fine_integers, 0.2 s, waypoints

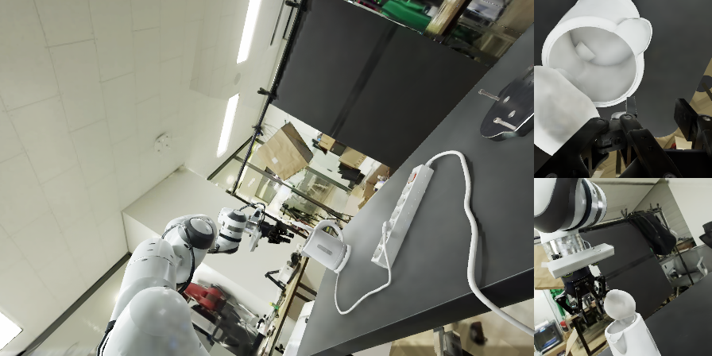R 734 418 246, 24 -1 -97, -3 100 -2, 42. Camera -77 -552 315, 75 65 13, 41 -29 -86
73419,41770,24639,-405,28960,-191,4174

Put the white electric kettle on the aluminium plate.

73969,41544,20105,1130,28920,160,4202
